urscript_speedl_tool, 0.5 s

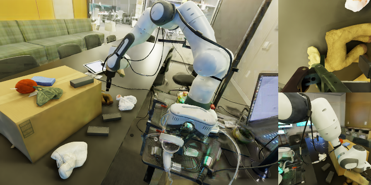R -173 580 947, -13 99 -3, 19 0 -98, 60. Camera 691, 8 52 85, 99 -15 0

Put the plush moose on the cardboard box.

speedl(in_tool([-0.003, 0.001, 0.120, -0.01, 0.00, -0.02]), a=5)
rq_move(76)
